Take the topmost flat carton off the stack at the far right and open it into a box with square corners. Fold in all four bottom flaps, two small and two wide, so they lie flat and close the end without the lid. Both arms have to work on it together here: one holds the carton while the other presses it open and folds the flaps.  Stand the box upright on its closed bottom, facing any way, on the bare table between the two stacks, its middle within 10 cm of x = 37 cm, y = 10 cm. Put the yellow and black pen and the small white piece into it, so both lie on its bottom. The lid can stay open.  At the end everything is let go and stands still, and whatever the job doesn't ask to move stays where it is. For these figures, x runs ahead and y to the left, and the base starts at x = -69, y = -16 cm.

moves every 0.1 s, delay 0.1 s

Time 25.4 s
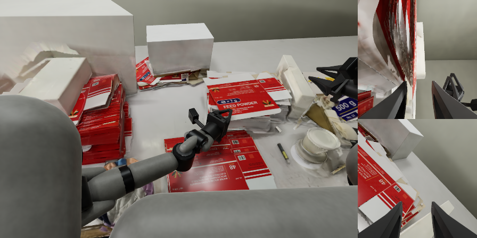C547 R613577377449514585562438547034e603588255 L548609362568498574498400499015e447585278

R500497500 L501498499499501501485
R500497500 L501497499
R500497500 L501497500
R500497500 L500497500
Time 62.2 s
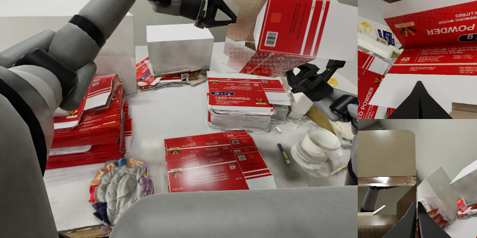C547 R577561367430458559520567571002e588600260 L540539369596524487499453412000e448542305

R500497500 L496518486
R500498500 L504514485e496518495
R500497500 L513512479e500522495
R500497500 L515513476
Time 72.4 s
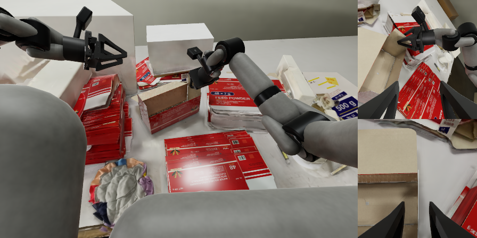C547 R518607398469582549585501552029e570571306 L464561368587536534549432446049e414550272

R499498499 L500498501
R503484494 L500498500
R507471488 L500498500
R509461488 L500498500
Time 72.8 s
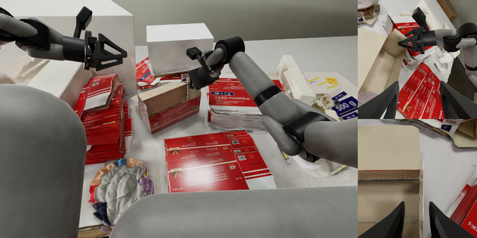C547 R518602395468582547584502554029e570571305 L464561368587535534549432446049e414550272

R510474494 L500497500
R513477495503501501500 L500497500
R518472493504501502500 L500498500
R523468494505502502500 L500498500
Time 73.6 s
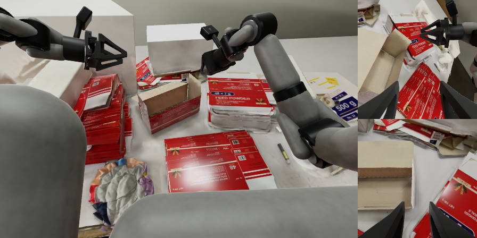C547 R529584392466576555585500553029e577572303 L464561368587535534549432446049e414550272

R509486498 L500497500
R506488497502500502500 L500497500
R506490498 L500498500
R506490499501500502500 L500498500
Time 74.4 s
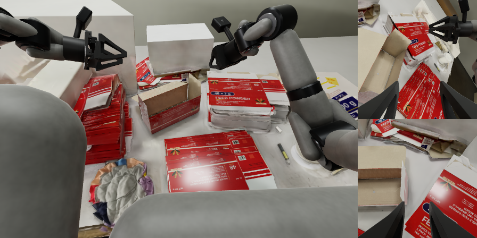C547 R534578391465573558585500552029e581572301 L464561368587535534549432446049e414550272

R501496500 L500497500
R500496500 L500497500
R500496500 L500497500
R500496500 L500497500
R500496500 L500497500
R501496500 L500497500
R501496500 L500497500
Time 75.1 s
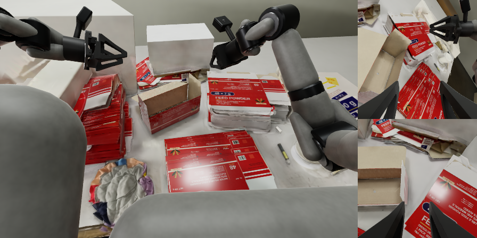C547 R534578391464573558585500552029e582572301 L464561368587535534549432446049e414550272

R500497500 L500497500
R499496500 L500497500
R499497500 L500497500
R499496500 L500497500
R500497500 L500497500
R500497500 L500497500
R500497500 L500497500
R500497500 L500497500
R500497500 L500497500
R500497500 L500497500
R500497500 L500497500
R500497500 L500497500
R500497500 L500497500
R500497500 L500497500
R500497500 L500497500
R500497500 L500497500
R500497500 L500497500
R498497500500499499500e501496500 L500497500
R493497499501497499500e503493501 L500497500
R485496497501494498500e506488502 L500497500
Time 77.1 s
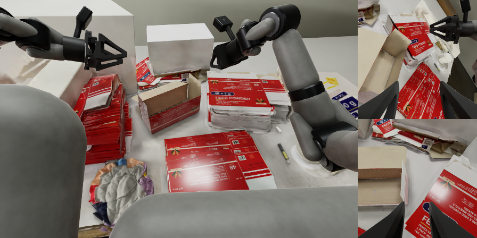C547 R533579390463573558585501553029e583571301 L464561368587535534549432446049e414550272

R478498494501491496500e508483503 L500497500
R474497493502490495500e510477504 L500497500
R475502490501490494500e512473504 L500498500
R478509487500489493500e514470503 L500497500
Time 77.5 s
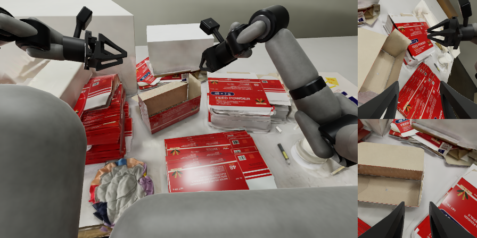C547 R521580385457574552575497566029e586566302 L464561368587535534549432446049e414550272

R483514484499490492500e515467502 L500497500
R489520480497491492500e516463500 L500498500
R498525477495493492500e517461497 L500497500
R511528476494496491500e518459494 L500497500
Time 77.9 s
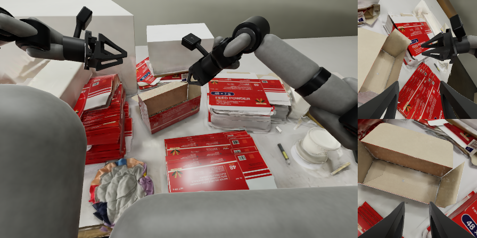C547 R513590374455580541563495578029e592554301 L464561368587535534549432446049e414550272

R524531476494499491500e518457491 L500498500
R535533475493503492500e518457487 L500498500
R549532475492507492500e518457484 L500497500
R560529476492511492500e517457480 L500497500
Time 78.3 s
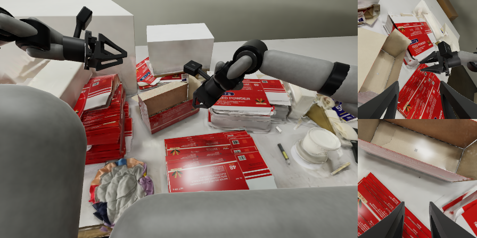C547 R522606361463588529562500578029e599539297 L464561368587535534549432446049e414550272

R568525477493515492500e515458478 L500497500
R574520478494518492500e514459475 L500498500
R578515478496519493500e512462473 L500497500
R579509478497521493500e511465471 L500497500
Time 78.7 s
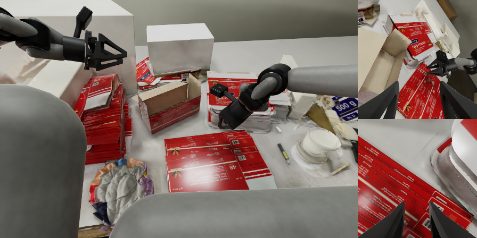C547 R548617350476594525577503564029e605526288 L464561368587535534549432446049e414550272

R580506477498522493500e510468470 L500497500
R575502478500522494500e508472471 L500497500
R570499477501521494500e506475472 L500497500
R563497478501519494500e505479474 L500497500
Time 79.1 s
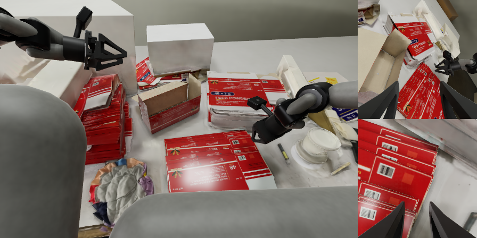C547 R576622339490596526592500538029e609516277 L464561368587535534549432446049e414550272

R555495481501517495500e504483477 L500497500
R546495484502514496500e503486481 L500497500
R536495487501511496500e501489486 L500498500
R523495493501507496500e501492492 L500497500
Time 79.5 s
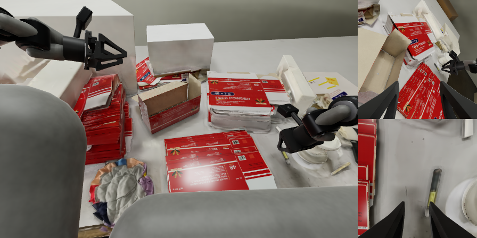C547 R593622332498596527598496520029e610511270 L464561368587535534549432446049e414550272

R513494500502503497500e500495496 L500497500
R508495500 L500497500
R506496500 L500497500
R506497500 L500497500
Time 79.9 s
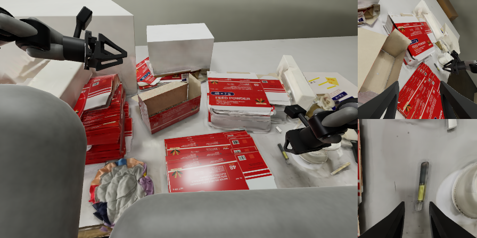C547 R595622332500596529598495518029e611510269 L464561368587535534549432446049e414550272

R505497500 L500498500
R505497500 L500498500
R505496500 L500497500
R504496500 L500497500
R503497500 L500497500
R502497500 L500497500
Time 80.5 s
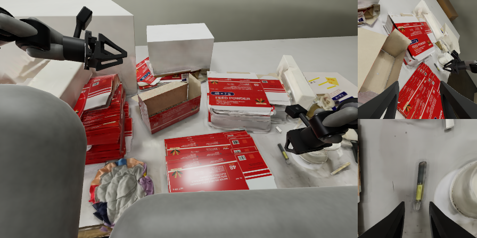C547 R595622332501596529598494517029e611510269 L464561368587535534549432446049e414550272

R501497500 L500497500
R500497500 L500497500
R500497500 L500497500
R500497500 L500497500
R500497500 L500497500
R500498499 L500497500
R500498499 L500497500
R500497500 L500497500
R500497500 L500497500
R500497500 L500497500
R500497500 L500497500
R500497500 L500497500
R500497500 L500497500
R500497500 L500498500
R500497500 L500498500
R500497500 L500497500
R501500500 L500497500
R501503500 L500497500
R500504501 L500498500
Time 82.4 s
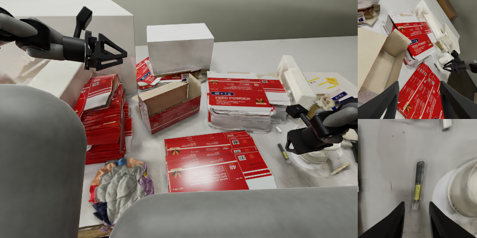C547 R597621333502596530598493516029e611510269 L464561368587535534549432446049e414550272

R499506500 L500497500
R499507500 L500497500
R499506500e495497509 L500497500
R499506501e494497510 L500497500
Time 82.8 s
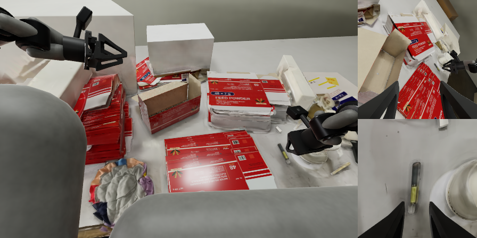C547 R599625332503596529598492516029e610511270 L464561368587535534549432446049e414550272

R496504502 L500498500
R494500508 L500497500
R496503504 L500497500
R497504504 L500497500
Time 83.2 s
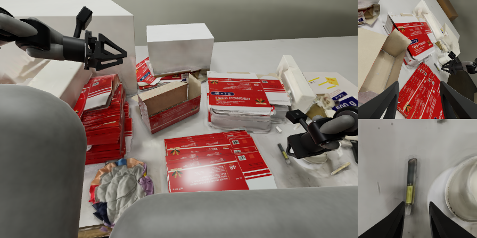C547 R600627332504595529598491516029e609512272 L464561368587535534549432446049e414550272

R495505502 L500497500
R495505502 L500497500
R495505503 L500497500
R495505504 L500497500
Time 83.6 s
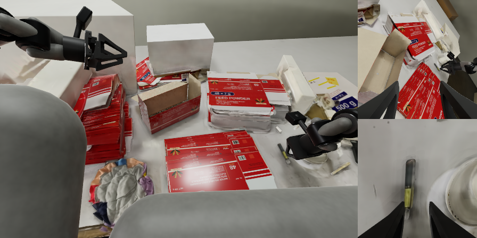C547 R600630332504596529598491516029e609513274 L464561368587535534549432446049e414550272

R494505503 L500497500
R494505503 L500497500
R495504502 L500497500
R495504503 L500497500
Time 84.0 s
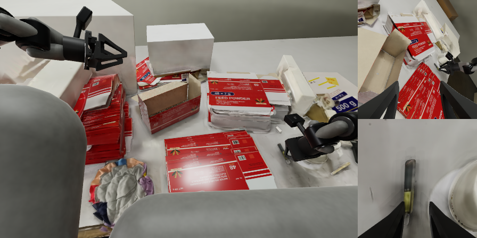C547 R600632332504596529598491516029e609515275 L464561368587535534549432446049e414550272

R495504503 L500497500
R500500500500500500500 L500497500
R500500500 L500497500
L500497500
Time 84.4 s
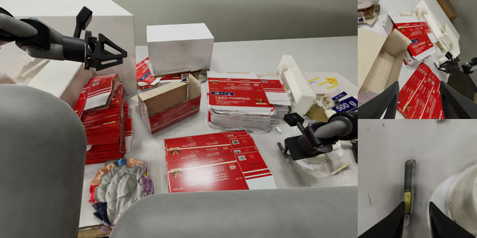C547 R600632334504595530598491515029e609515276 L464561368587535534549432446049e414550272

L500498500
R498500499 L500498500
R498500499 L500497500
R498500499500500500471 L500497500
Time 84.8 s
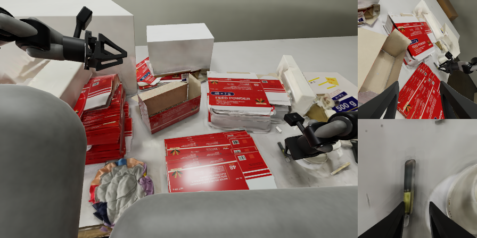C547 R600632334504595530598491515029e609515276 L464561368587535534549432446049e414550272

R498500499500500500471 L500497500
R498500498500500501485 L500497500
R499499498 L500498500
R500498498 L500497500
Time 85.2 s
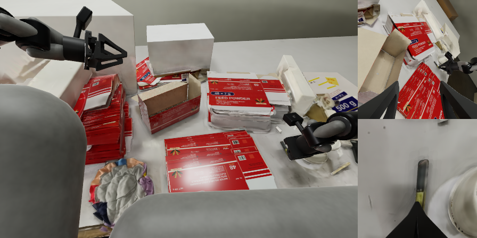C547 R600632334504595531598491515000e609516276 L464561368587535534549432446049e414550272

R500498498 L500497500
R499498499 L500497500
R499498498 L500497500
R499498498 L500497500
R499498499 L500498500
R499498499 L500497500
R499498498 L500497500
R499498498 L500497500
R500498499 L500498500
R500498499 L500497500
R499498499 L500497500
R499498499 L500497500
R499498499 L500497500
R499498499 L500497500
R499498499 L500497500
R499498499 L500497500
R499498499 L500497500
R499498499 L500497500
R499498499 L500498500
R499498499 L500497500
R499498498 L500498500
R499498499 L500497500
R499498499 L500497500
R499498499 L500497500
R499498499 L500497500
R499498499 L500497500
R493498499 L500497500
R487498499 L500497500
R483498499 L500497500
R479498499 L500497500
R483494499 L500497500
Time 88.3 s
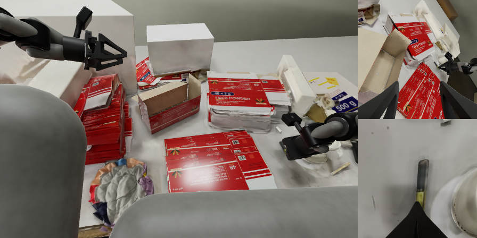C547 R597633334505595531598490515000e609516276 L464561368587535534549432446049e414550272

R490488500 L500498500
R499481504500501502515 L500498500
R501479505499502504515e497483494 L500497500
R501479507499503506528e497483494 L500497500
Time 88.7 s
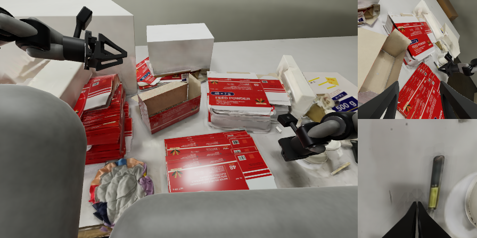C547 R594630333501596528599495514013e608514276 L464561368587535534549432446049e414550272

R501479507499502506517 L500497500
R500485506500501503509 L500497500
R501490505 L500497500
R500492505 L500497500
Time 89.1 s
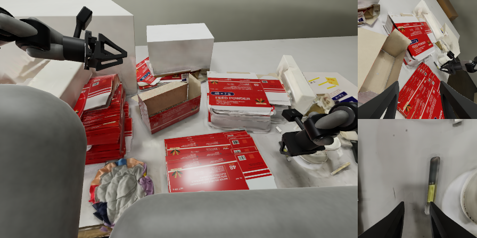C547 R594627333497596526599499513030e608511274 L464561368587535534549432446049e414550272

R500492505 L500497500
R500492505 L500497500
R500492505 L500497500
R500493504 L500497500
R499495502 L500498500
R500496501 L500498500
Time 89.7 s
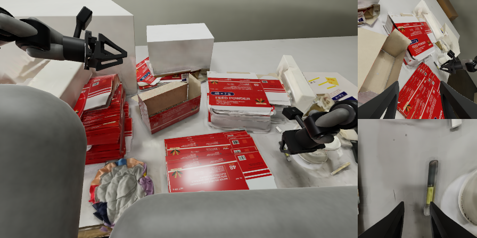C547 R594626334497596527599499513030e608511274 L464561368587535534549432446049e414550272

R500497500 L500497500
R500497501 L500497500
R500497501 L500497500
R500497500 L500498500
R499497500 L500497500
R499497500 L500497500
R500497500 L500497500
R500497500 L500497500
R500497500 L500497500
R500497500 L500497500
R500497499 L500497500
R500497499 L500497500
R500498499 L500497500
R499498500 L500497500
R499498499 L500497500
R499498499 L500497500
R500500505500500500528 L500497500
R500502510500500500528 L500498500
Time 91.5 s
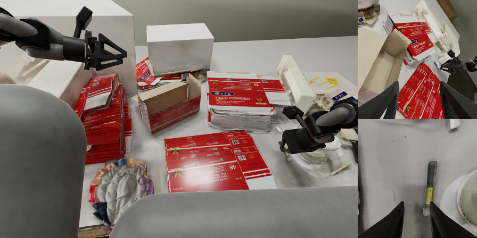C547 R595626335497596527599499513042e608511275 L464561368587535534549432446049e414550272

R500502513501500500515 L500497500
R498503507 L500498500
R499504503 L500497500
R500504505 L500497500
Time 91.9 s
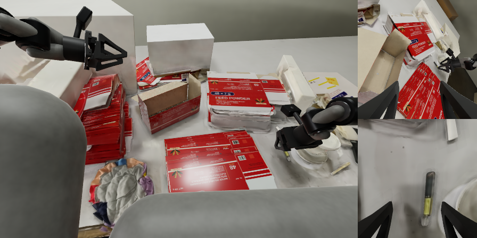C547 R595627338498596528599499513057e607512277 L464561368587535534549432446049e414550272

R499504506 L500498500
R499504506 L500497500
R499503506 L500497500
R499501504e495497507 L500497500
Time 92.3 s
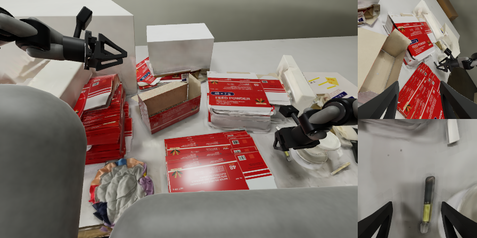C547 R595629340498596527599499513057e606514279 L464561368587535534549432446049e414550272

R498499503e496496505 L500497500
L500497500
R500496503 L500497500
R501496502 L500498500
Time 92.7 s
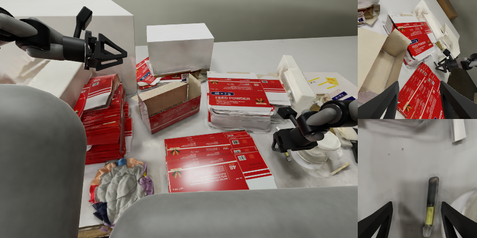C547 R594631339497596527599500513057e605514280 L464561368587535534549432446049e414550272

R501496503 L500497500
R501496503 L500497500
R501496503 L500497500
R501496501 L500497500
R500497501 L500498500
R500497500 L500497500
R500497500 L500497500
R500497500 L500497500
R500497500 L500497500
R500497500 L500497500
R500497500 L500497500
R500497500 L500497500
R500497500 L500497500
R500497500 L500497500
R500497499 L500498500
R500497500 L500497500
R500498500 L500497500
R500498499 L500498500
R500498499 L500497500
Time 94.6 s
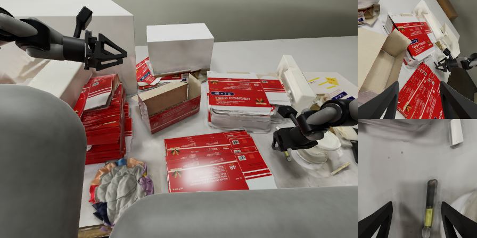C547 R594630340497596527599499513057e605514280 L464561368587535534549432446049e414550272

R500498499 L500497500
R500501499 L500497500
R500504499 L500498500
R501504500 L500497500
R500505499 L500497500
R500504499 L500497500
R500504500 L500497500
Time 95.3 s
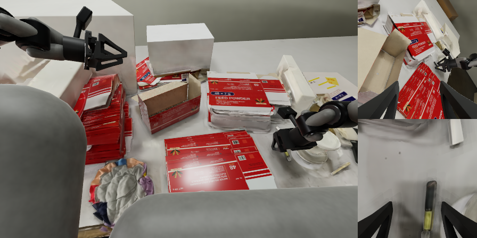C547 R595632340497596528599499512057e605516281 L464561368587535534549432446049e414550272

R499504500 L500498500
R499504500 L500497500
R499504500 L500497500
R500504501 L500497500
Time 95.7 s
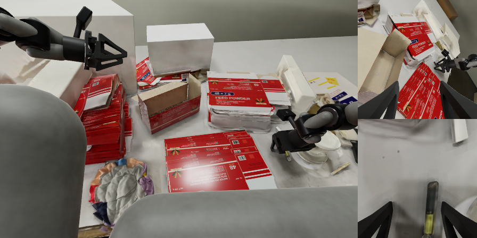C547 R595634340497596528599499512057e605517282 L464561368587535534549432446049e414550272

R500500500 L500497500
L500497500
R500499499 L500498500
L500498500
L500497500
R500498499 L500497500
R500498499500500500460 L500497500
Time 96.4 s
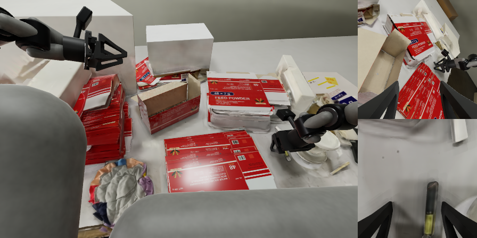C547 R595634340497596528599500512057e605517282 L464561368587535534549432446049e414550272

R500498500500500500460 L500498500
R500499499500500500460 L500497500
R500499499500500500477 L500497500
R500498498499500500490 L500497500
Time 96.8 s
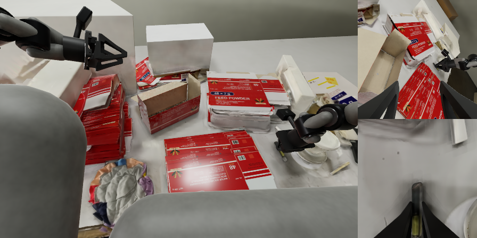C547 R594634341497596528599500512011e605517282 L464561368587535534549432446049e414550272

R500498499499500500490 L500498500
R500498499500500500490 L500497500
R500498499 L500497500
R500498499 L500497500
R500498499 L500497500
R500498499 L500497500
R500498499 L500498500
R500498499 L500498500
R500498500 L500497500
R500497500 L500497500
R500498499 L500497500
R500498500 L500497500
R500497500 L500498500
R500498499 L500498500
R500498500 L500497500
R500497500 L500497500
R500498500 L500497500
R500498500 L500497500
R500498499 L500497500
R500498499 L500497500
R500497500 L500497500
R500497500 L500497500
R500498500 L500498500
R500497500 L500498500
R500497500 L500497500
R500497500 L500497500
R500498500 L500497500
R497475503 L500497500
R494452506 L500498500
R486443512500496500490 L500498500
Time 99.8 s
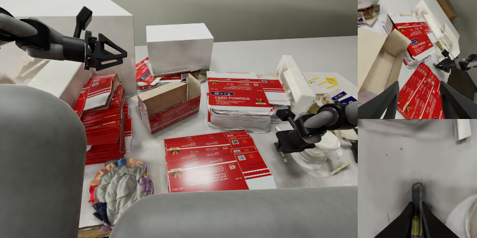C547 R592629338495597525599501514011e605514280 L464561368587535534549432446049e414550272

R483446518501493498490 L500497500
R472463514499488498490 L500497500
R465474512498484498490 L500497500
R471482510499487498490 L500497500
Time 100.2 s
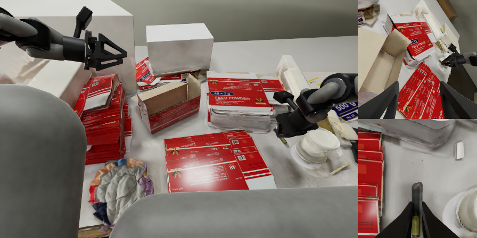C547 R585615343496597523596497527011e602506279 L464561368587535534549432446049e414550272

R471482510499487499490 L500497500
R468481510498485498490e481485512 L500497500
R471482510499487499490e482485511 L500498500
R472481511499487498490 L500497500
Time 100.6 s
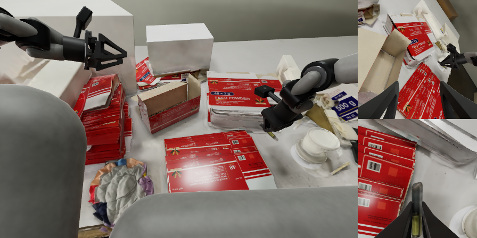C547 R574611345494598520591497542011e598504282 L464561368587535534549432446049e414550272

R474482508497485497490 L500497500
R476483509498488498490 L500498500
R471480512499487499490 L500497500
R471481511498485497490 L500497500
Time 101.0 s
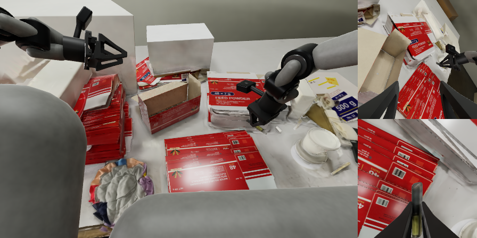C547 R563607347493599514580497560011e590501287 L464561368587535534549432446049e414550272

R476482511499488498490 L500497500
R471481511499487499490 L500498500
R472481510498485497490 L500497500
R475482510499488498490 L500497500
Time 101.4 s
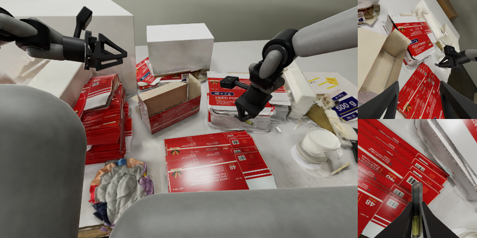C547 R552603349495599509567497574011e584499290 L464561368587535534549432446049e414550272

R471483511500487499490 L500497500
R472484513499485497490 L500497500
R479484513500489497490 L500497500
R472485514500487499490 L500497500
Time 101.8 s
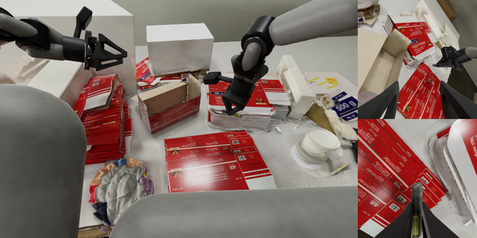C547 R541599353495600507552496585011e576498294 L464561368587535534549432446049e414550272

R472487516500484498490 L500498500
R480487515501489498490 L500498500
R474489515501488499490 L500497500
R473490521502484499490 L500497500
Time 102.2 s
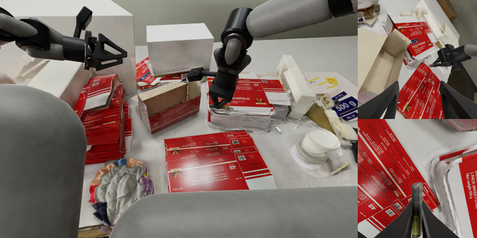C547 R533598357497600505536496593011e569498296 L464561368587535534549432446049e414550272

R478490517502488500490 L500497500
R476493515501488500490 L500498500
R476494523502484499490 L500498500
R481493520503488499490 L500497500
